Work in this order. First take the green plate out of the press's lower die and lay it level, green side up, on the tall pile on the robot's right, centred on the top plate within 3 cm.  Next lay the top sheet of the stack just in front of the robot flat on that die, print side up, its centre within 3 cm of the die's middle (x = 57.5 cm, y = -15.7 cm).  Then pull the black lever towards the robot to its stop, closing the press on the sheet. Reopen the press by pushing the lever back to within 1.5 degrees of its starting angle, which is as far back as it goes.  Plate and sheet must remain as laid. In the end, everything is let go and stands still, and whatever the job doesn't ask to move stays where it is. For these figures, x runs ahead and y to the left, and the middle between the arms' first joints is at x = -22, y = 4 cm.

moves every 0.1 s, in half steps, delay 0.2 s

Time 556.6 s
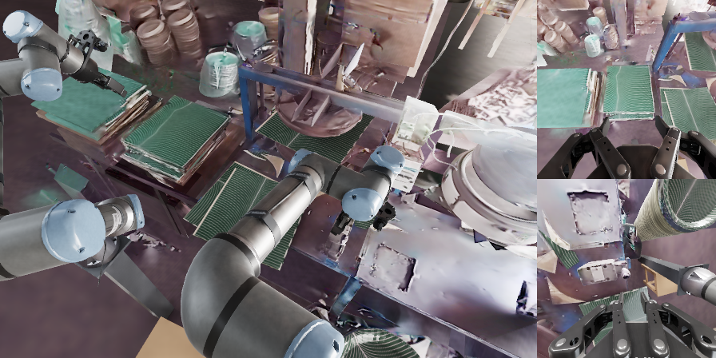C553 R557708362486599497450490414037 L377652456520588543589502455088

R520492491505492482500
R510496498502496490500
R504498500
hold
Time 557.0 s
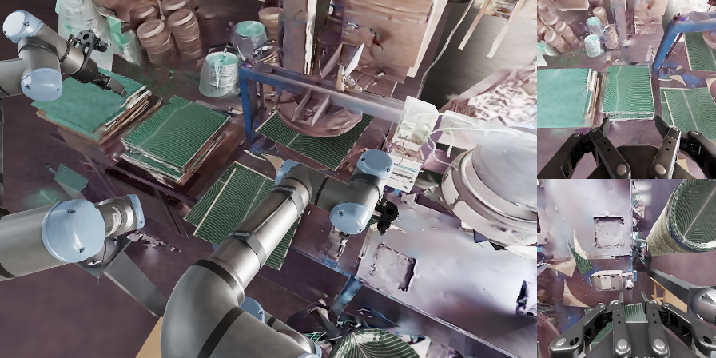C553 R561707359499600500454499411037 L377652456520588543589502455088

hold
hold
hold
hold
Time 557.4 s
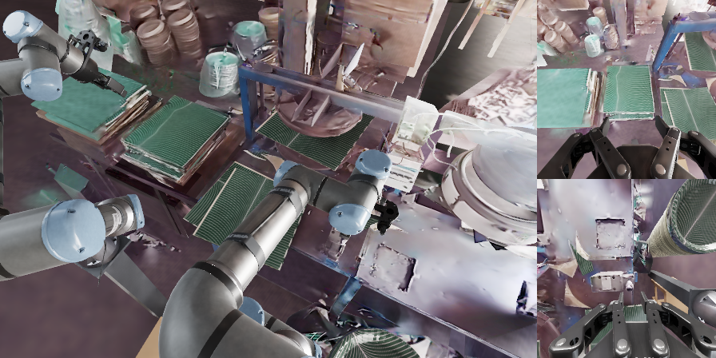C553 R562707360501600500455501411037 L377652456520588543589502455088

hold
R502510499
R504520498
R504530498
R505538497
R505540497
R505542497
R504542498
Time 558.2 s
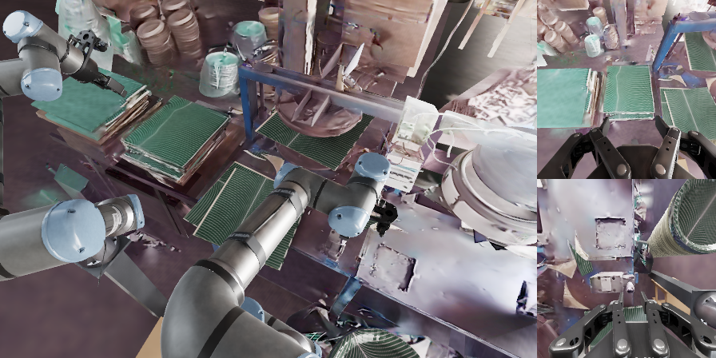C553 R562710359501600500455501411037 L377652456520588543589502455088

R502544499
R502542499
R501542497
R497538495504500498500
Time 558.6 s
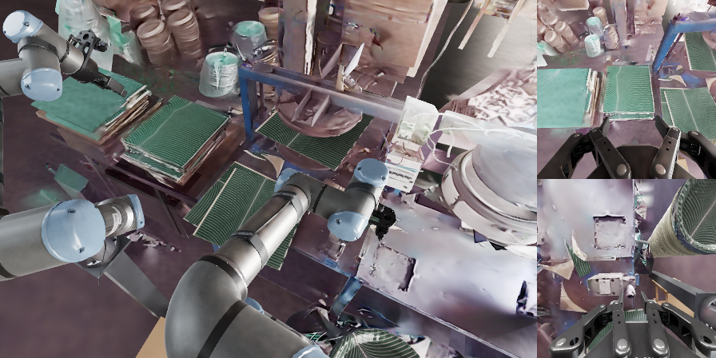C553 R563715359501600500455501411037 L377652456520588543589502455088

R497536493507500497500
R495526489509500496500
R495518489511500495500
R494510487513500494500
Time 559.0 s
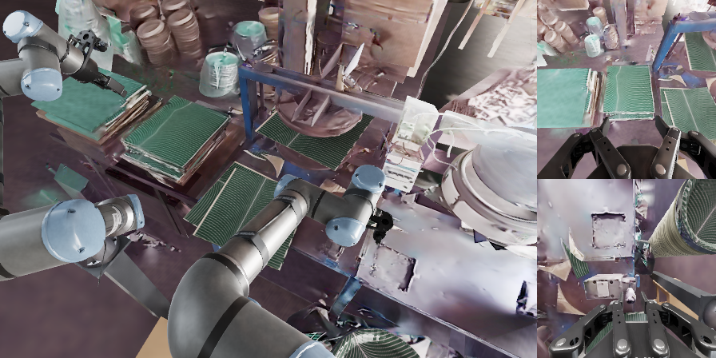C553 R563720359501600501455502411037 L377652456520588543589502455088

R493506485513500494500
R492504484515500493500
R491504480516500492500
R490504478518500492500
